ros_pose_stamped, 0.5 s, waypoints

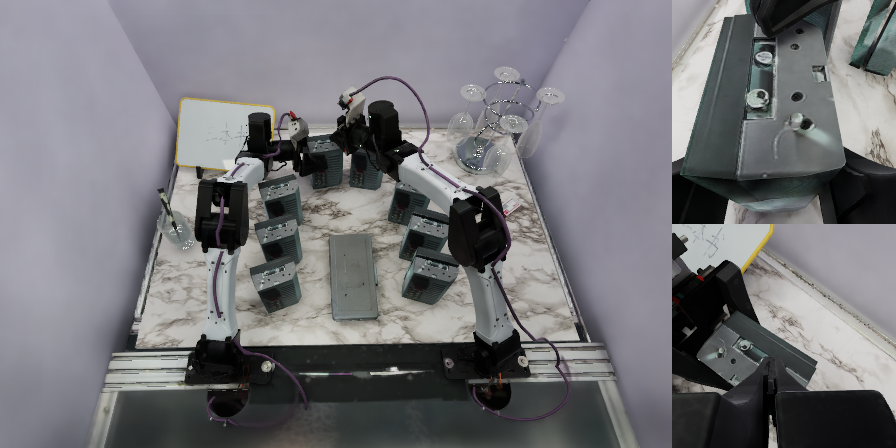R 557 48 196, 66 70 -26, 72 -69 -1, 3. L 554 83 111, 17 -98 -14, -98 -17 1, 59. Camera -146 61 940, 50 -1 -87, -2 -100 1
right_pose: {position: {x: 0.5567, y: 0.0483, z: 0.1965}, orientation: {x: -0.732, y: -0.311, z: -0.556, w: 0.242}}
right_gripper: {position: 0.0026}
left_pose: {position: {x: 0.5538, y: 0.0828, z: 0.1114}, orientation: {x: 0.581, y: -0.482, z: 0.499, w: 0.425}}
left_gripper: {position: 0.0591}

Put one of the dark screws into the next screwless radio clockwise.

right_pose: {position: {x: 0.5577, y: 0.0484, z: 0.1873}, orientation: {x: -0.730, y: -0.308, z: -0.560, w: 0.241}}
right_gripper: {position: 0.0000}
left_pose: {position: {x: 0.5536, y: 0.0826, z: 0.1114}, orientation: {x: 0.582, y: -0.482, z: 0.500, w: 0.424}}
left_gripper: {position: 0.0482}
